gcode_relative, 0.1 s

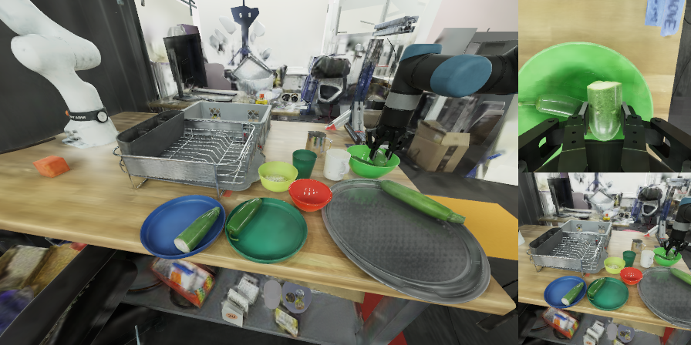R 579 -131 69, 0 0 -100, -58 -82 0, 33. Camera 263 481 359, 75 -39 -54, -46 -89 1

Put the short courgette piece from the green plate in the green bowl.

G91 G1 X0.0 Y0.0 Z0.0 A0.0 B0.0 C0.0 S0.4
